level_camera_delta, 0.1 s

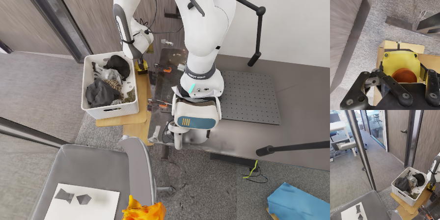R -154 857 705, 12 99 1, 17 -1 -99, 69. Camera 935, 0 92 40, 100 0 0

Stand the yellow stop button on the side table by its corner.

R503503504500499500519
